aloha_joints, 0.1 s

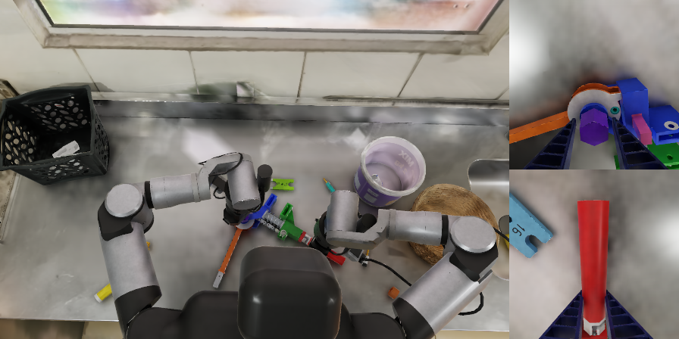R joints -84 -72 82 -131 99 -71 -68, 272 -163 27, -1 -1 -100, -86 50 0, 24. L joints -86 44 -68 -101 86 90 -37, 345 58 58, 2 4 -100, 76 -65 -1, 43. Camera 7 32 1181, 40 0 -92, 3 -100 1
[-1.504, 0.774, -1.190, -1.771, 1.499, 1.564, -0.646, 0.42, -1.470, -1.251, 1.437, -2.285, 1.720, -1.233, -1.193, 0.23]

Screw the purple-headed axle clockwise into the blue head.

[-1.504, 0.774, -1.189, -1.772, 1.499, 1.564, -0.646, 0.38, -1.470, -1.251, 1.437, -2.285, 1.720, -1.233, -1.193, 0.00]
